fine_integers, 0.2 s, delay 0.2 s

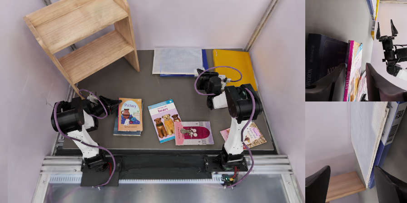R 494 -223 79, 96 4 -29, -29 1 -96, 59. L 325 240 58, 73 -63 -25, 14 -23 96, 26. Camera -166 12 954, 48 4 -87, 0 -100 -4
49394,-22343,7946,-14229,13998,-10213,5933,32535,23951,5810,17355,7108,6591,2627

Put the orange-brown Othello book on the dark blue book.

49394,-22343,7946,-14218,14007,-10204,6004,30478,25040,4336,17946,8250,5453,3581
